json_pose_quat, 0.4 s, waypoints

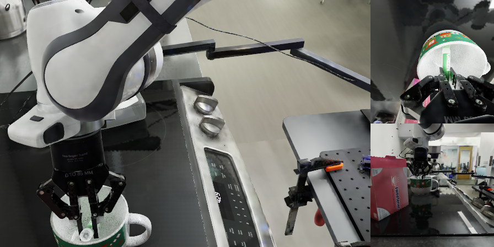R 624 58 74, -1 34 -94, -100 -2 0, 17. Camera 536 529 660, -10 -77 -63, -99 13 0
{"arm": {"position": [0.624, 0.058, 0.074], "rotation": [0.120, -0.702, 0.691, 0.125], "gripper": 0.017}}

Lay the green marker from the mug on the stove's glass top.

{"arm": {"position": [0.620, 0.068, 0.153], "rotation": [0.026, -0.711, 0.702, 0.028], "gripper": 0.000}}
